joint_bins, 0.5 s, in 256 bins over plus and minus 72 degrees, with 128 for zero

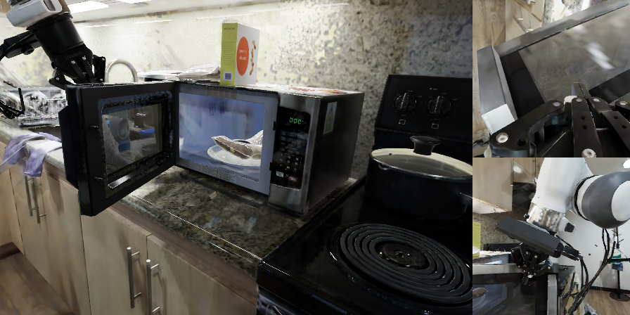R joints 30 -5 -1 -123 -28 134 123, 548 242 250, 41 -14 -90, 89 28 36, 0. Camera 333 -433 336, 65 70 -29, 74 -67 5

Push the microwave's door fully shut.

122 126 121 123 131 142 112 0
